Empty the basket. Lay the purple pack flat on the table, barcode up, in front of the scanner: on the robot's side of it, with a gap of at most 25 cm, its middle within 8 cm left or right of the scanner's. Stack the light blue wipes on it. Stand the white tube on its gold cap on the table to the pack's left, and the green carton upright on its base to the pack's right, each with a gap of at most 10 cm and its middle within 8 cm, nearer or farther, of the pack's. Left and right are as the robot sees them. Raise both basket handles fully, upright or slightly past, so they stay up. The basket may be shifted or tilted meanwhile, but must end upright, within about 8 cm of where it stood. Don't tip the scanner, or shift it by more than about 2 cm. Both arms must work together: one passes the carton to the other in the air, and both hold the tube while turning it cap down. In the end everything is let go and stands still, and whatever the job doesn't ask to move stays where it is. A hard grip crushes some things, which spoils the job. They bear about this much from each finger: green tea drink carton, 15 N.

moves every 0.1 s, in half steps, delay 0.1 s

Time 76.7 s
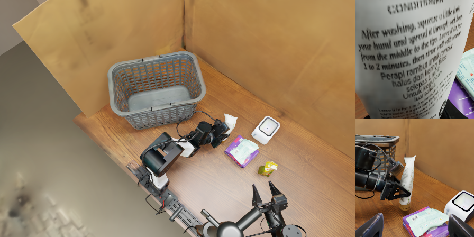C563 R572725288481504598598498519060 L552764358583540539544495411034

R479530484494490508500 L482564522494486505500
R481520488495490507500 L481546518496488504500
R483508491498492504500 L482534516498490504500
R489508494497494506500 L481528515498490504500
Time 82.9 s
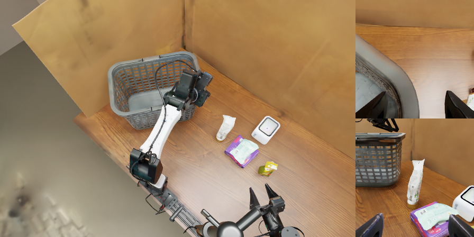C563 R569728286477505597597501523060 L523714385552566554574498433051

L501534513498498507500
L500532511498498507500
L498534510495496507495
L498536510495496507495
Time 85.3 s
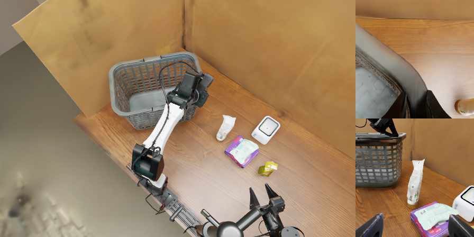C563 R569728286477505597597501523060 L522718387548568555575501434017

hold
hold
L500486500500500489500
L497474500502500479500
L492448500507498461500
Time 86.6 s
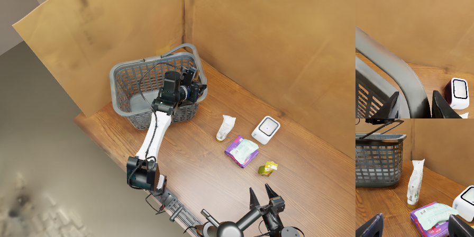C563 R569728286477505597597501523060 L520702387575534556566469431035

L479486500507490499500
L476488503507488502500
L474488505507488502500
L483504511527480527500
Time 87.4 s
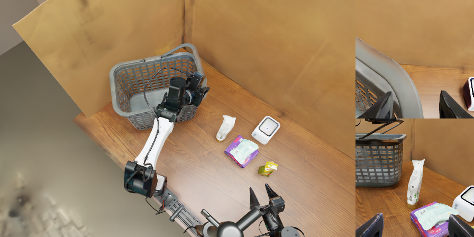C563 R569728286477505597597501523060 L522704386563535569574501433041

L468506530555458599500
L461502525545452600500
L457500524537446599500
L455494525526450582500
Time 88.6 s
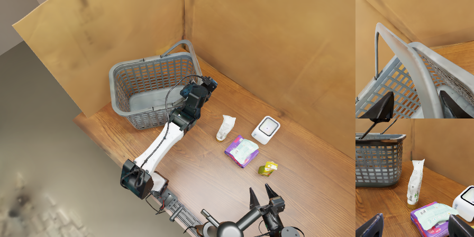C563 R569728286477505597597501523060 L507695388509530595577559474037

L409424486506478438495
L410442485504480439494
L411454486503482441500
L416466485501486445500
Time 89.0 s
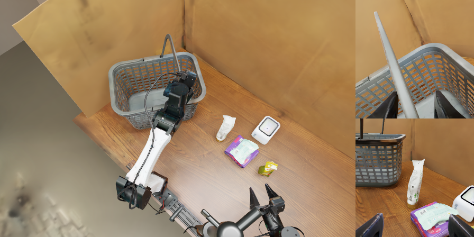C563 R569728286477505597597501523060 L491687386505527596593533486030

L424476483499492449500
L450484484500496462500
L472492485500500470500
L495498474498502483500
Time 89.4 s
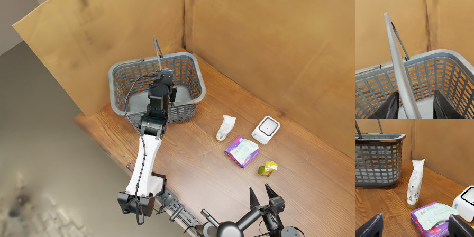C563 R569728286477505597597501523060 L479683383505524597599512492030

L503500465495502491500
L504494439
L502484422
L445494437493486498509
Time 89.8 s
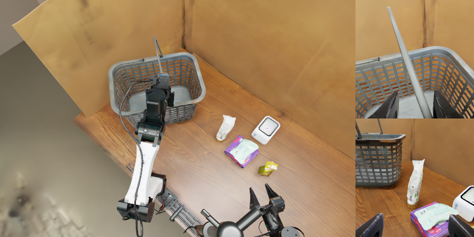C563 R569728286477505597597501523060 L479683374508528596599508490030

L379510462485470498509
L342534499475462496514
L348544520472470496509
L356552535473482495510
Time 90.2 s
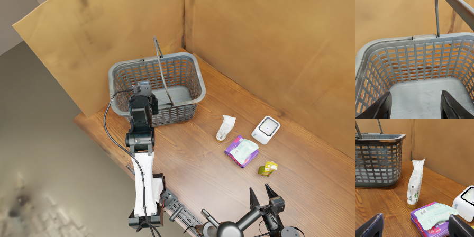C563 R569728286477505597597501523060 L453688368484538591599505515047

L357564542472490493507
L369564541476498492500
L382550534485506492500
L418522526493510495500
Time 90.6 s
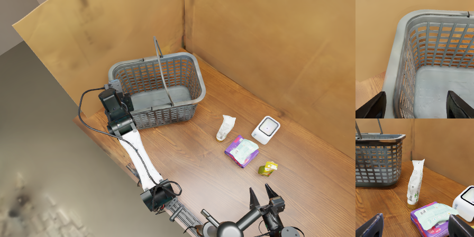C563 R569728286477505597597501523060 L429702373478554581597501526053

L444508524499512499500
L475492520503514503500
L489484515504510504500
L497480514505508506500
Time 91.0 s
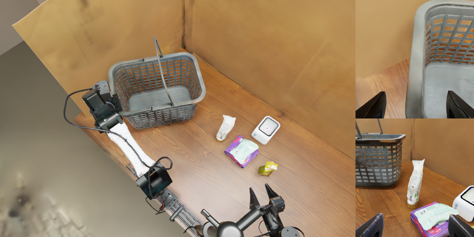C563 R569728286477505597597501523060 L420707375482558580597497524053

L495480513503506506500
L495484510503504506500
L494486508503504506500
L495494507
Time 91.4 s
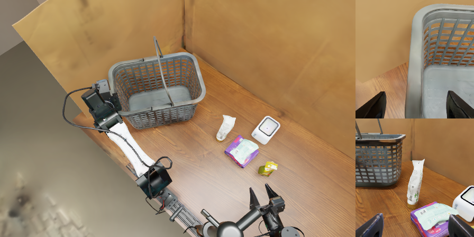C563 R569728286477505597597501523060 L420705376482556581598499522053

L497494506
L497496503
hold
hold
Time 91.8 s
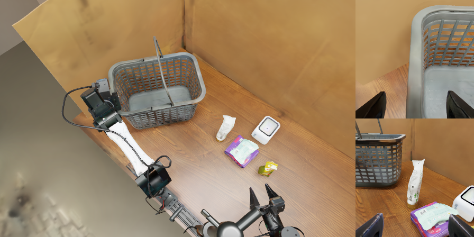C563 R569728286477505597597501523060 L419705377483556581598500521053

hold
L495530515487498495500
L492562529475498493500
L489580529471496492500
L495580521472494496500
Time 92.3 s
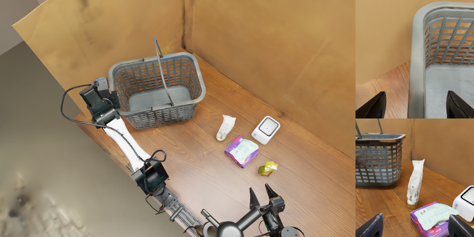C563 R569728286477505597597501523060 L418711381485563576598497521053

L497552506484494501496
L501536499489496502500
L503530494492496500500
L506532495492498500500
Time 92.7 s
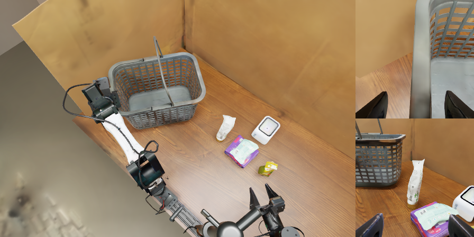C563 R569728286477505597597501523060 L416715382484565574597499522050

L506532495492498500495
L507532493490498498495
L507530493490498498494
L507530493490498498494
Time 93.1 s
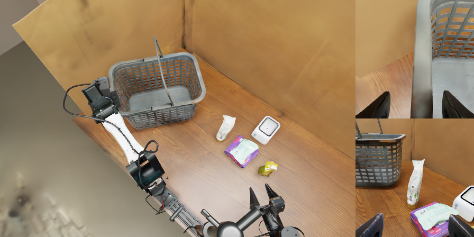C563 R569728286477505597597501523060 L417715382483566573597499522044

L506526495493498498494
L503516494496498498494
L502506496497498500494
L501498499500500500494
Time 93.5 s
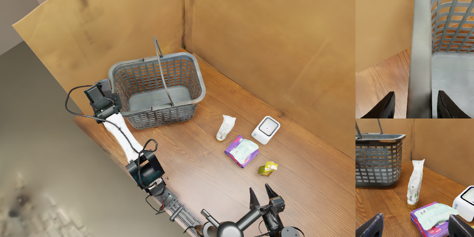C563 R569728286477505597597501523060 L417719382483568571597500523035

L501498499500500500494
L501498499500500500494
L500498497500500500494
L500498497501500499494
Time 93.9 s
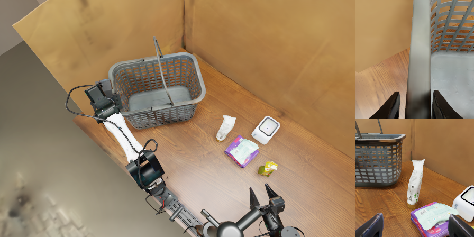C563 R569728286477505597597501523060 L418719382484568571597500522027

L497498497500500500494
L497498497500498500494
L497498497500498500494
L497498497500498500495
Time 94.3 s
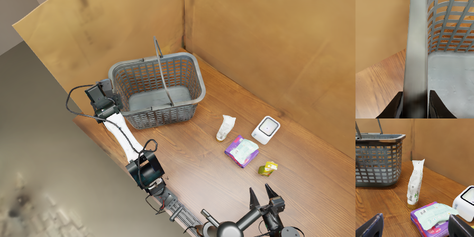C563 R569728286477505597597501523060 L418719382485568571598499522022

L499498499500498500495
L499498499500498500507
hold
hold
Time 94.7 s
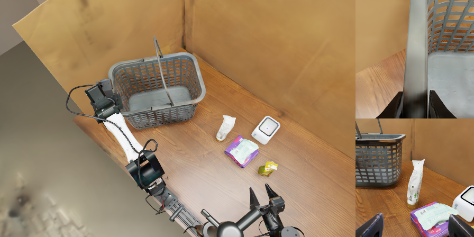C563 R569728286477505597597501523060 L418719382485568571598499522022

hold
L501484499498500510500
L501472499496500520500
L504444499493498539500
L508416503492502556500
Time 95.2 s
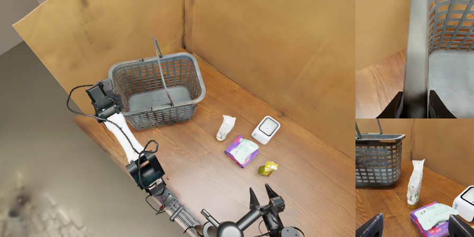C563 R569728286477505597597501523060 L418718381479571568597505524022

L517392506493504569500
L525384510495508572500
L525404510496508558500
L524426508497508544500
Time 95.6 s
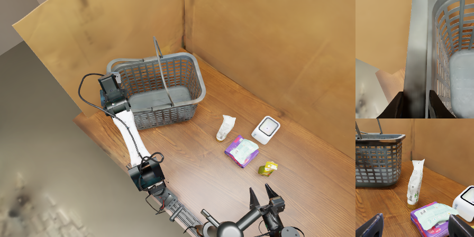C563 R569728286477505597597501523060 L421705382456564563590538523022

L515450508499508528520
L511462506502508517520
L505470506504506510511
L505472506504506507500
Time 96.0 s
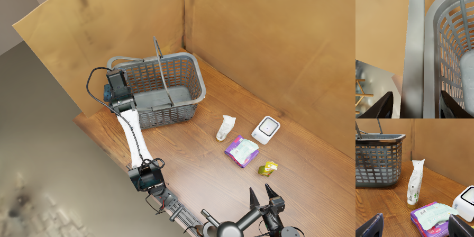C563 R569728286477505597597501523060 L422703382452562562586547520041

L507472507505506506500
L508472509507506505500
L503496492521494481500
L495516474536484456500
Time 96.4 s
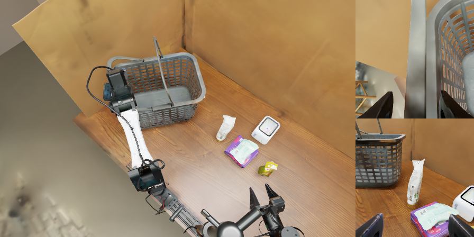C563 R569728286477505597597501523060 L423700382451559564585548521041

L498530477547472433500
L502542490550466416500
L509542510552466403500
L511542515550464395505
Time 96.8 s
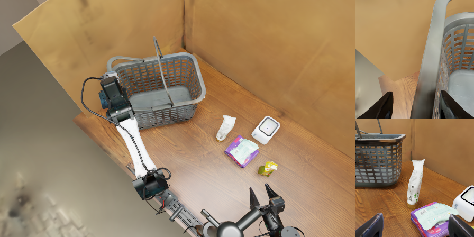C563 R569728286477505597597501523060 L420701378457555571589512545041

L515532513549468390500
L518528514546474387500
L519528512537482398500
L523524514528490412500
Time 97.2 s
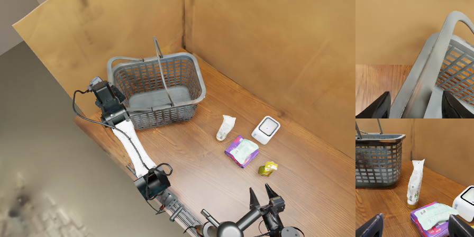C563 R569728286477505597597501523060 L420701378470555578572459556045

L533510516518502443500
L536500516508510468500
L550476519503522494495
L567452523501532510495
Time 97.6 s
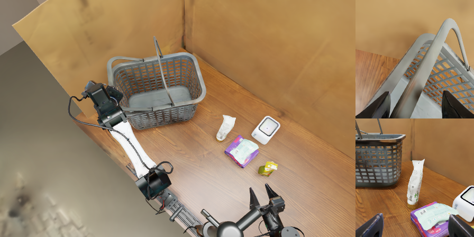C563 R569728286477505597597501523060 L422700378477554581563444554044

L584440529496540525494
L584444529491542535494
L578456529488540543494
L571470530488538549500
